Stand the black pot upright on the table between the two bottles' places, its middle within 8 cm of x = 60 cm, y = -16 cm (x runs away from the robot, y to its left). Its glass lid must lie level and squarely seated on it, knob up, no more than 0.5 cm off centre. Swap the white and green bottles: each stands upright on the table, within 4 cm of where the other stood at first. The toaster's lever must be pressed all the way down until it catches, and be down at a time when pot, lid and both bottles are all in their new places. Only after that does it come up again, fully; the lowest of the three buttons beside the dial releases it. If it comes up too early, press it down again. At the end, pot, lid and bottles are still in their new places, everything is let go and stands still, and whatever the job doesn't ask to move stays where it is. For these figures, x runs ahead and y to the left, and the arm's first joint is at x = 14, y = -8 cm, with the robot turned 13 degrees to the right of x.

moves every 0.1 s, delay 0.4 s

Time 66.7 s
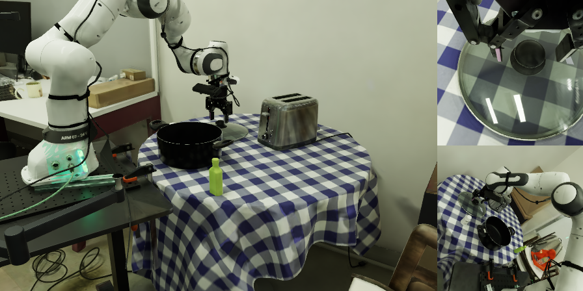C523 R503644657500600501428500569079e436515581

R499498499500500501460
R498499499500500501460
R497499499500500501460
R497499499500500501460
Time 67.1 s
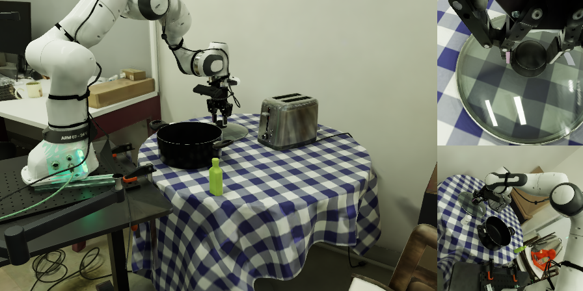C523 R503645658500600501428500570052e437516582

R497499499
R497499499
R497499499
R497499499
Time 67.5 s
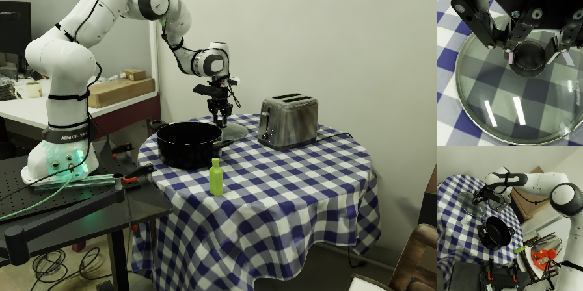C523 R504645658500600501428499570048e437516582

R497488499
R497476499
R497456499
R500437498
R502421498
R502413496
R501419495
R500428493
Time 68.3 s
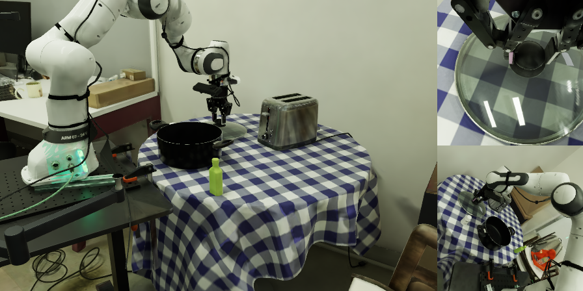C523 R502642658498600501428498570048e436514581

R499452493
R499471492
R499485493
R500491493
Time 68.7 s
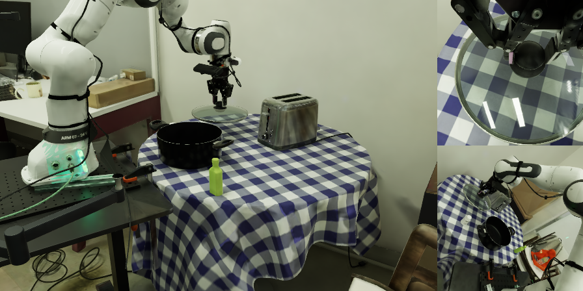C523 R503622659498600501428498569048e433505577

R501491494
R502489495
R502489496
R502490496
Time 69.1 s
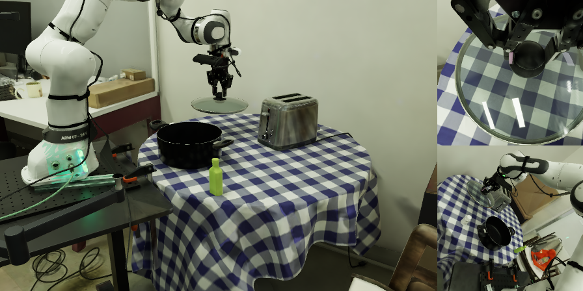C523 R503614659498600501428498569048e431501575

R502493496
R501497497
hold
R501503500
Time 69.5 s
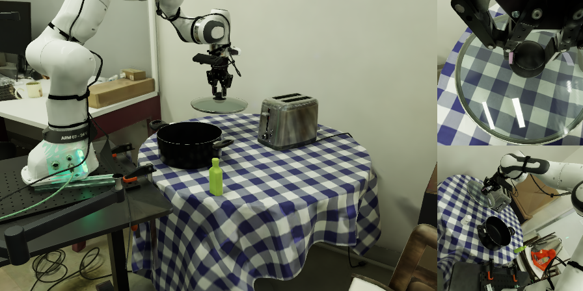C523 R503613658498600501428498569048e431501574

R501503502
R502502503
R502501503
R503501503
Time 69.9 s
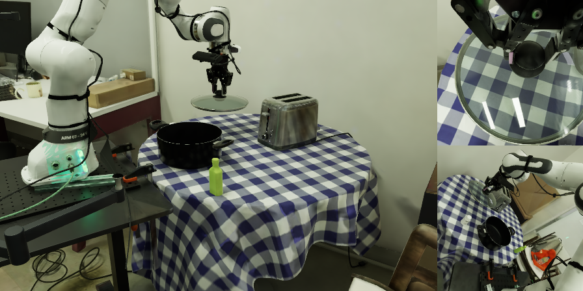C523 R503612657499600501428498570048e430499573

R503501503
R503502502
R502502502
R502502501
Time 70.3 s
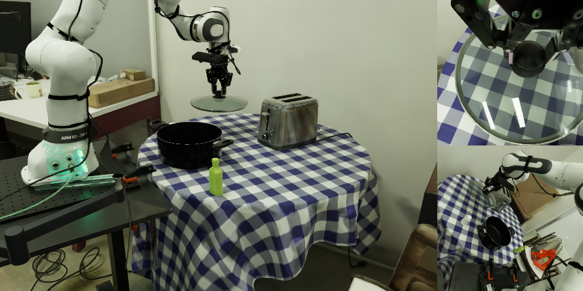C523 R502612657499600501428498570048e430499573

R502502501
R502502501
R501501499e501501500
R500500491e499495496
R498497478e496487488
R495494462500501500490e491477478
R489491445500502500490e485466467
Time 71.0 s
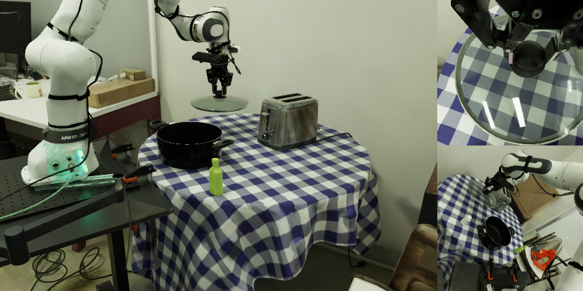C523 R503612657500600501428499569048e430499573

R482486429e479457456
R473484417500502501490e471451448
R464484409e464448442
R455486404501501501490e457449439
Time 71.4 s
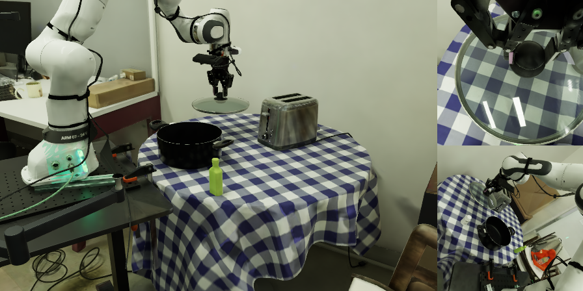C523 R504613654500600501429500570048e430498572

R448489404501501500490e452453437
R443492406e448458438
R442494411501500500490e447464442
R443496421501500500490e448471447
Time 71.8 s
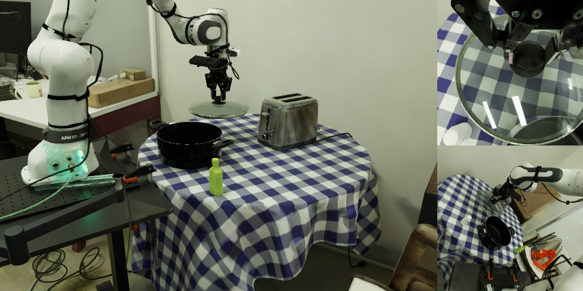C523 R502612636500600500432500573048e426489563

R448496433e451477453
R457496447502500499490e457483461
R469495462e466488470
R481493476e475492479
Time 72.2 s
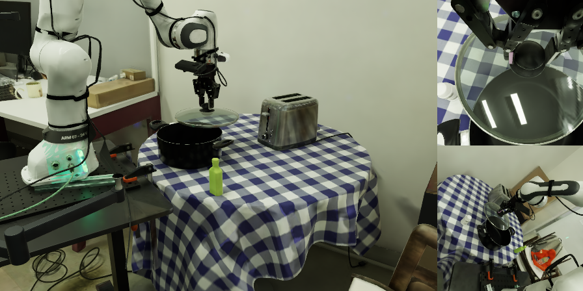C523 R488613607499600499434500575048e415478548

R490492486
R496491492
R498492495
R498493496
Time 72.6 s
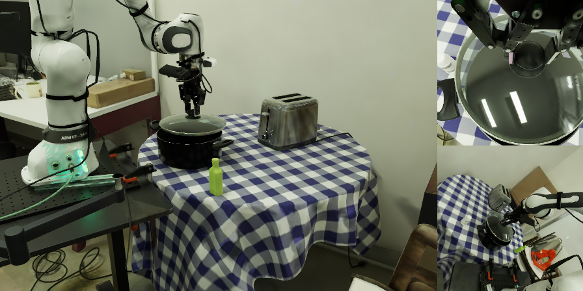C523 R477614594499600500435499576048e406473539

R497494496
R497496497
R498497499
hold
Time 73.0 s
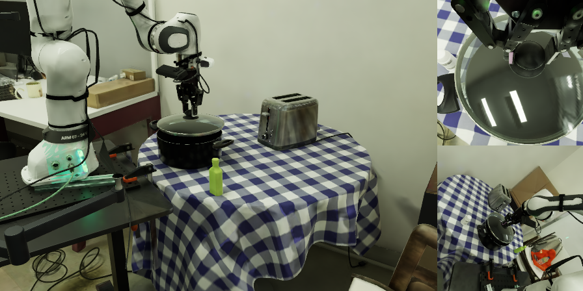C523 R476613591499600500435499576048e403473537

hold
R500501502
R500502501
R500502501
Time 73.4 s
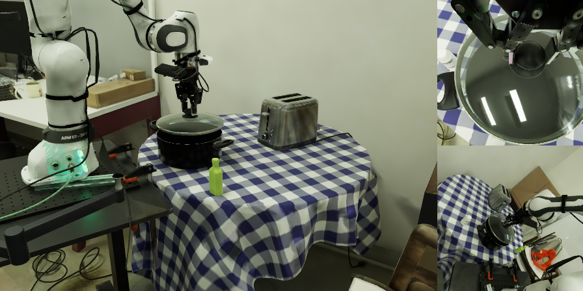C523 R475612590500600501434499575048e402472535

hold
hold
hold
hold
hold
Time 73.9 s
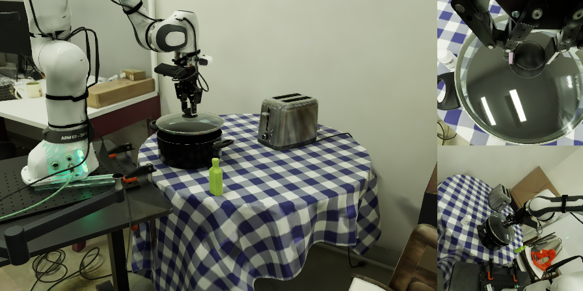C523 R475612590500600501434499575048e401472535

R500508499502500497490
R499515496504500494490
R499519496504500494490
R498519494502500496490
R498515494
R499510495
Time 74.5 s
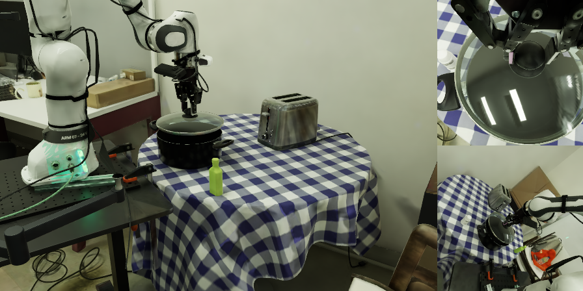C523 R475612591502600503434499575048e401472535

R498506495
R497503494
R496502493
R494502492
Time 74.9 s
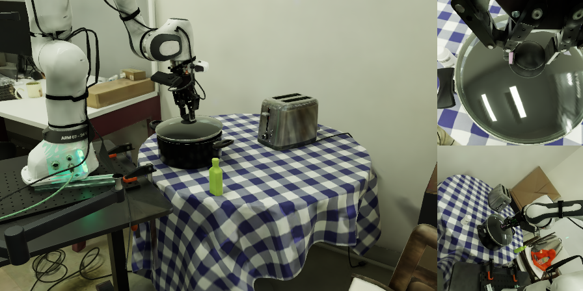C523 R474617589505600505434499575048e403472536

R494504492498499501490
R494506492496499503490
R495508493495499504490
R495511493494499506490
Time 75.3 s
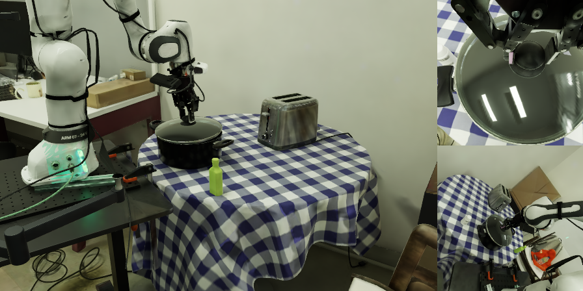C523 R473618589505600506435499576048e403472536

R496510493494499506490
R497509494494499505490
R497508495495499504525
R497507495496499503525
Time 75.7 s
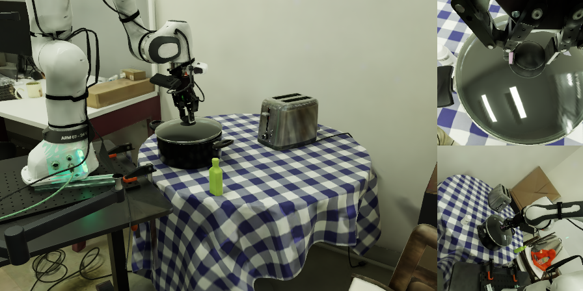C523 R473618589505600506435499576048e403472537

R497506495496499503525
R497506495496499503518
R499505496497499502508
R501504498
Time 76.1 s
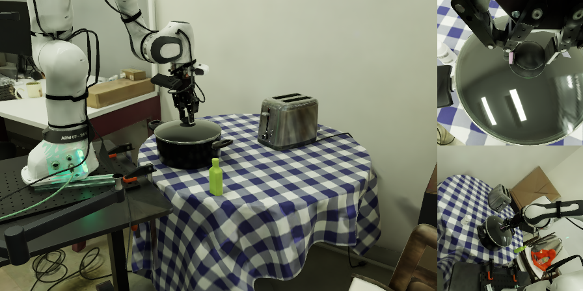C523 R473619589503600504435499576051e404473537

R502504499
R502502499
hold
hold
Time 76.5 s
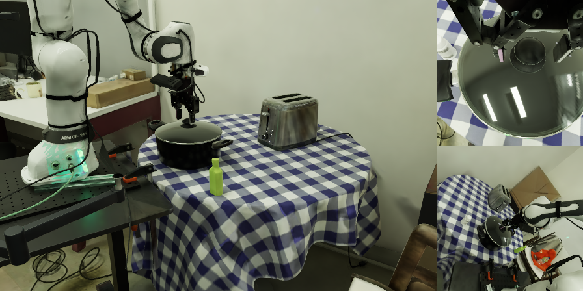C523 R472620587501600501434499575073e405473538

hold
hold
R499485500
R499471500
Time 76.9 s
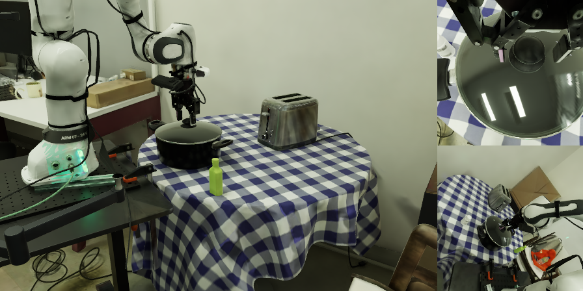C523 R472621587500600501433500575072e406473538

R499448500
R498429500
R496424500
R494426500
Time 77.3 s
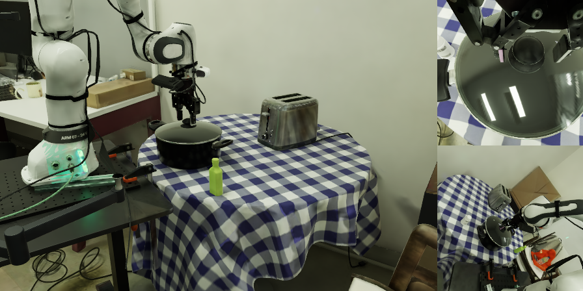C523 R472621587500600500434500575072e406473538

R492450500
R491472500
R491490501
R491499502
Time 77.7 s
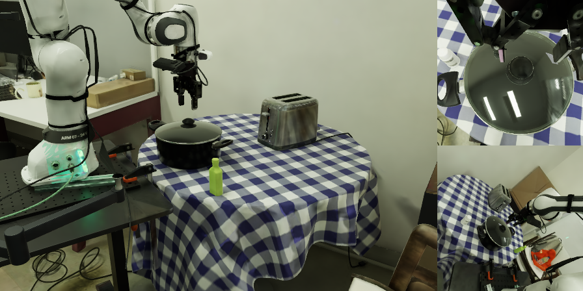C523 R474604587500600499434501575072e396471531

R492501502
R492501503
R493501503
R493500503
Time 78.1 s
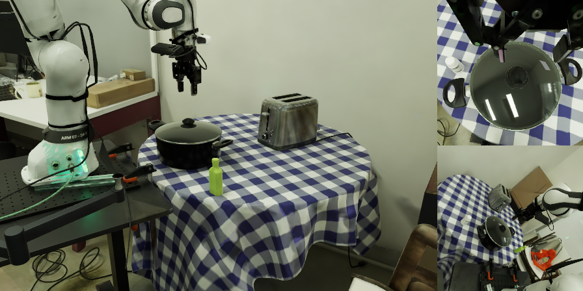C523 R474594587501600499434501576072e388471526

R495500502
R497499501
R499498500
R501498500
hold
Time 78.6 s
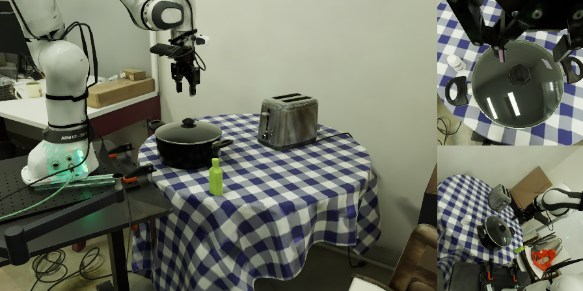C523 R472595587500600499434500575072e388471526

hold
hold
hold
hold
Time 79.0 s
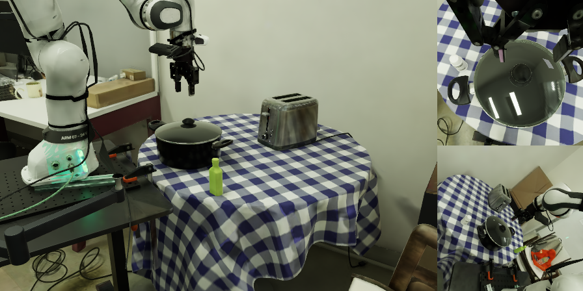C523 R472594587500600500434500575072e387471525

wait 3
R501504506e506500504
R501511523500499500500e517500514
R498522547500496500500e533502529
R492538575499494501500e550505548
R484553599499493502500e562512569
R475567612498493502500e566521586
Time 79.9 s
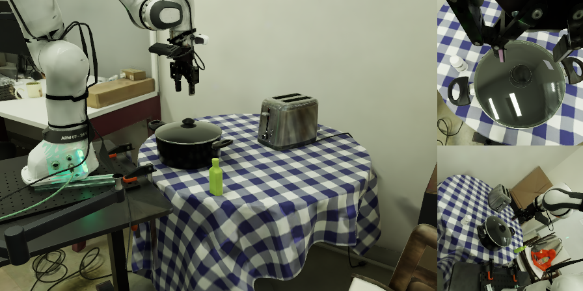C523 R472594588501600501434500575072e387471525

R482555585498496503500e552520571
R477561581498496502500e544527575
R475561574498496501500e534532574
R472558570498497501500e525534571
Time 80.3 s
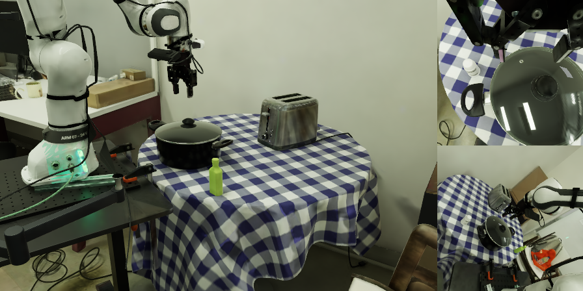C523 R468602606502600503428500569072e395471534

R476549556498498501500e518530559
R488534536e511522541
R500519520
R506508510
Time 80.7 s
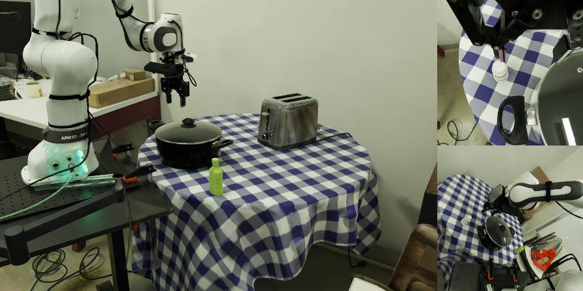C523 R458618629500600503423498564072e407477552

R506503507
R503502507
R501503506
R499504506
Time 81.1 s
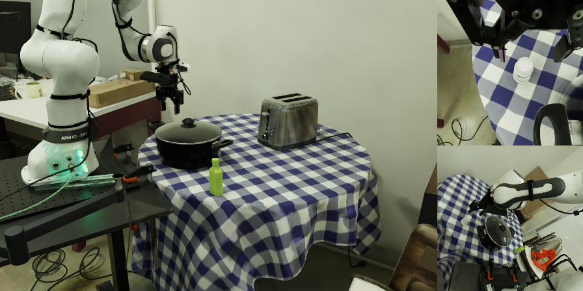C523 R452627639499600502422498562072e410482563

R499505504
R499504501
R500502499
R501500498
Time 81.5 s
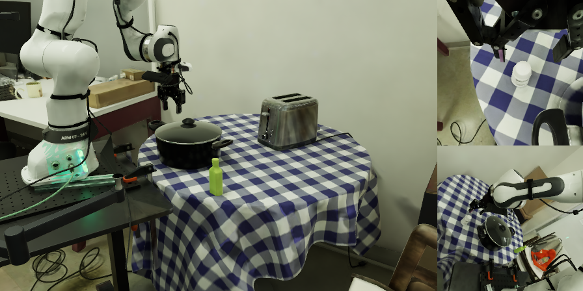C523 R454627640500600503422498563072e411483564

R501498498
R500498498
R499498499
R499498499
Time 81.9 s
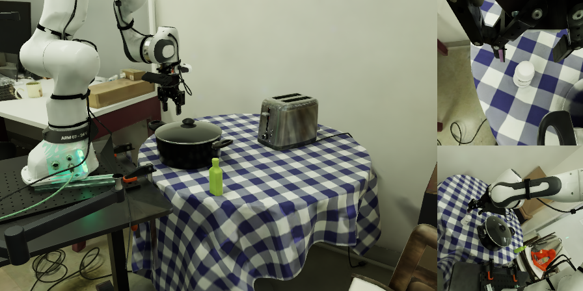C523 R453629641500600502423499564072e411484566

R499498499
R499498499
R499498499
R499498499
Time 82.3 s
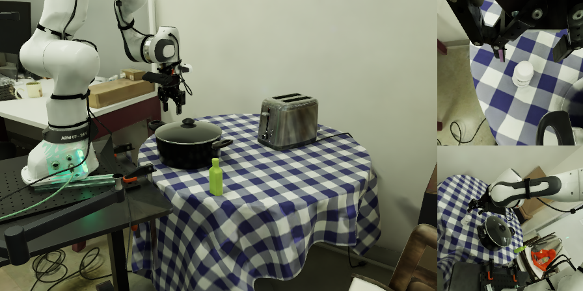C523 R454629641499600501423499564072e411484566

R499509499
R499520499
R499532499
R499543500
R501546502
R502545504
R503535505
R504527507
R504517508
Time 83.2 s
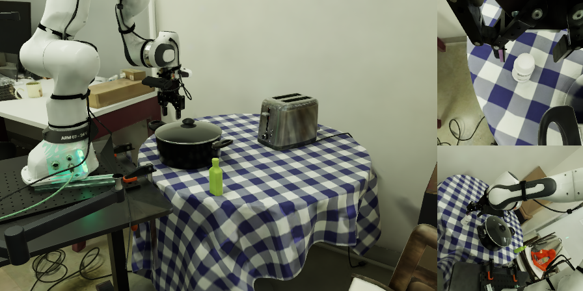C523 R453635639499600500423499564072e413486569

R504510508
R504507507
R504506506
R503506506
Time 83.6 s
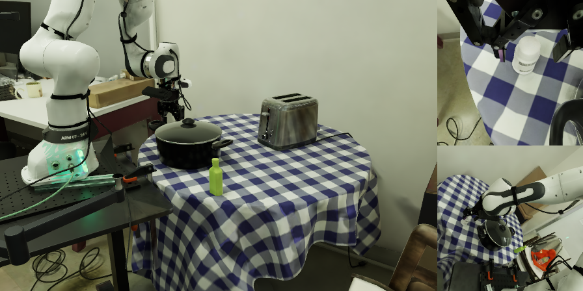C523 R452644638498600499423499564072e415491574

R503506505
R502506504501500498460
R502505503501500499460
R501503502500500499460
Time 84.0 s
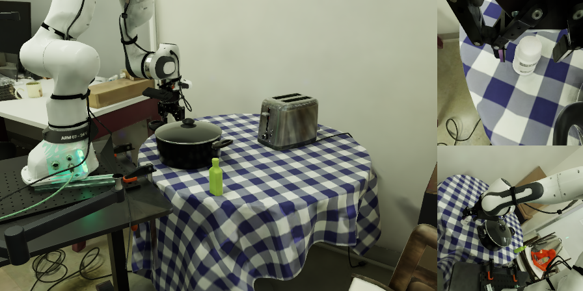C523 R453645639498600500423499564072e416492575

R501501501500500499460
R501499500500500499460
R501498499500500499461
R501499499500500500463
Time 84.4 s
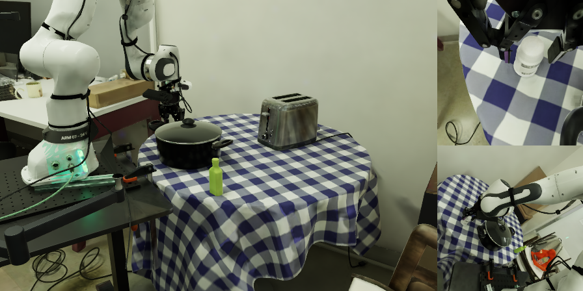C523 R453646640499600501423499564054e416493575

R500499498500500500463
R500499498500500500463
hold
hold
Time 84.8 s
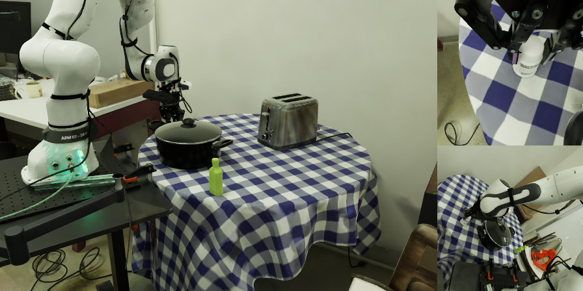C523 R453646641500600501423499564038e416493576

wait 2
R499491499
R499483499
R499474499
R498467498
R497471495
R495479492
R494487491497499501490
R494493490497499502490
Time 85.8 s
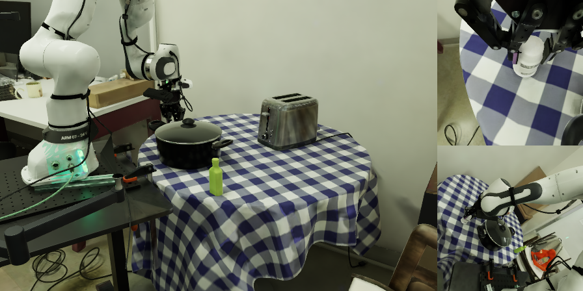C523 R454644642501600502423499564038e416492575

R494495491497499502490
R495495491
R496495493
R497495496
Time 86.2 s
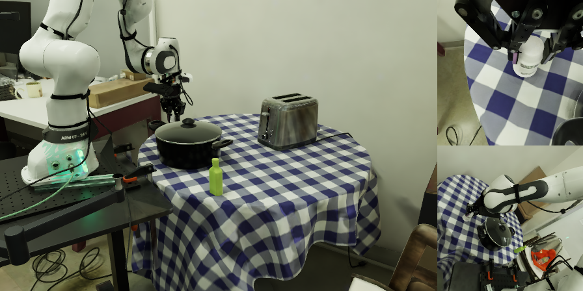C523 R455639643501600503423499564038e414489572

R498496498
R499498499
hold
hold
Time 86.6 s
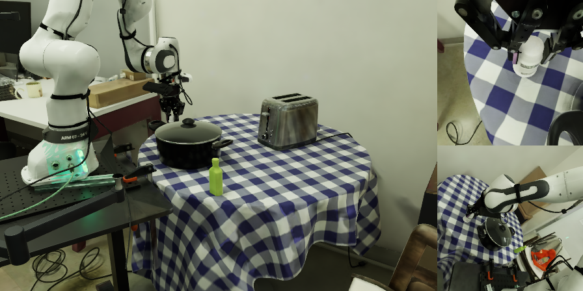C523 R454639641500600501423500564038e414489572

hold
hold
R500501502
R501501502
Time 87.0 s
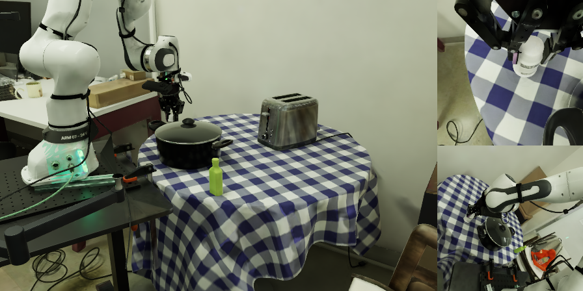C523 R453637640500600500422500563038e413488571

R501501502
R501501501
R501501501
R498502513
R495503525
R493505538501499500490
R492507547500499500490
R492512551499499500490
R492516552499499500490
R494523547
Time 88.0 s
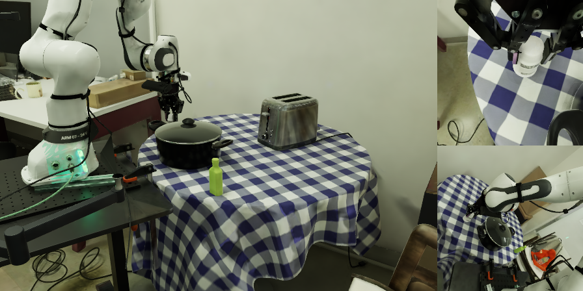C523 R452637641500600501422499562038e413488571

R496529541
R499530528
R501529519
R502521512
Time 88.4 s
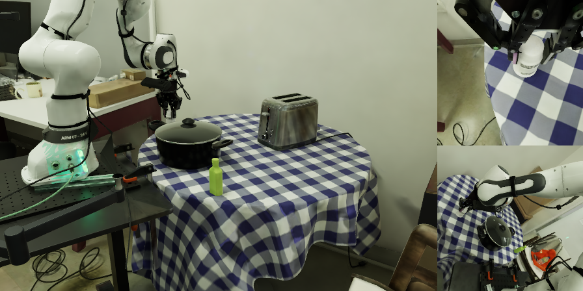C523 R449637655499600502419498559038e413492576

R503514509
R503508508
R503505508
R502505507
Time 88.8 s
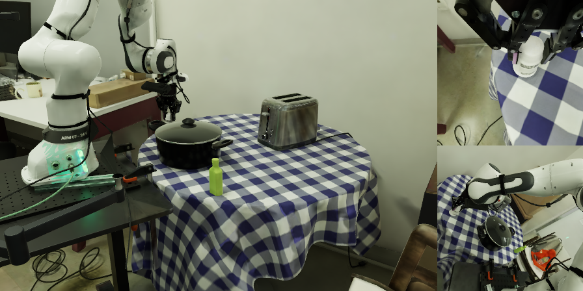C523 R448643661499600502419498558038e414498582

R502506507
R502506505499502498524
R501505504499501498524
R502503502499500499524
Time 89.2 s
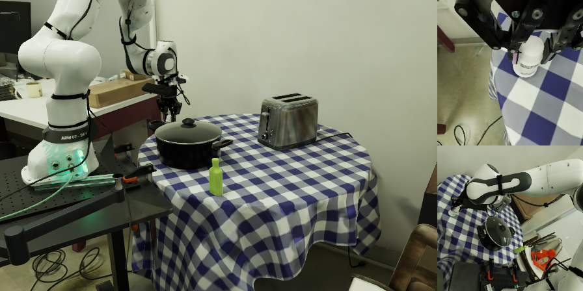C523 R448645662499600501419498559038e415499583

R502501500500500499517
R502500499500500499507
R502499498
R501499498
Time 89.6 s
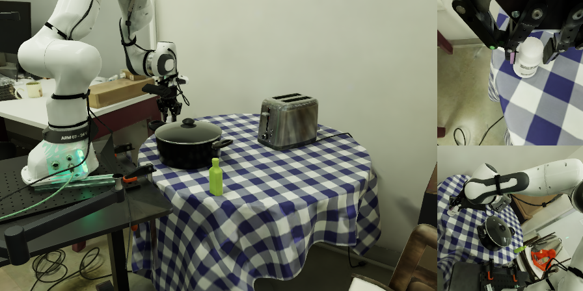C523 R448646663499600501420499560045e415501584

hold
hold
hold
hold
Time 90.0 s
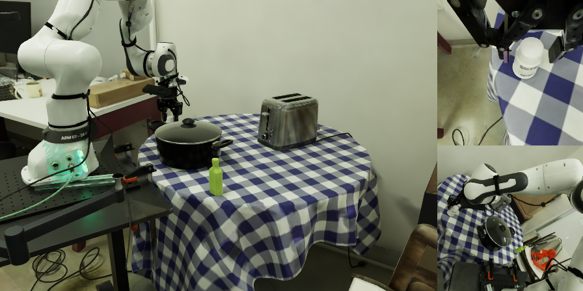C523 R449646664500600501420500560061e414501585

hold
R499489499
R499479499
R499461499500500500460
R498447497500500500460
R497443495499500501460
R496445492499500501460
R495462490498500501463
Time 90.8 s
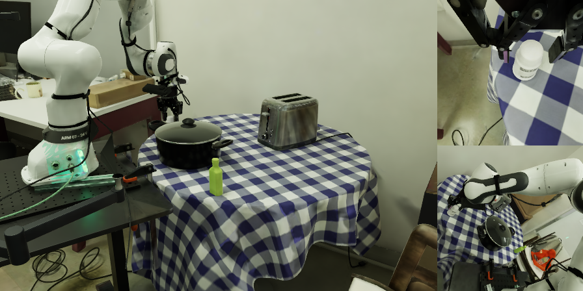C523 R449645664501600501420500560060e414500584

R494479488498499501473
R493492489498499501482
R494498489499499501493
R495499491
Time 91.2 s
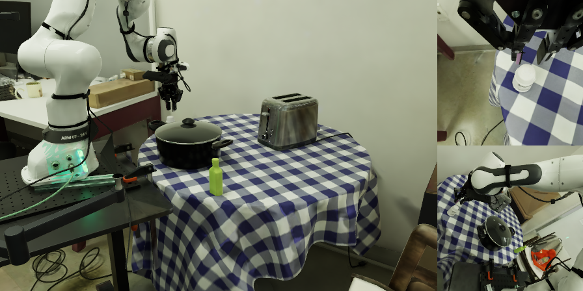C523 R450630666501600502420500560023e412494579

R496498492
R497496494
R498495496
R498496498
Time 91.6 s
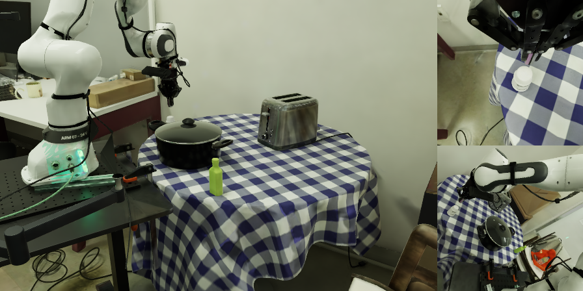C523 R449627665501600502420500560001e411492577

R499498499
hold
hold
R500502501
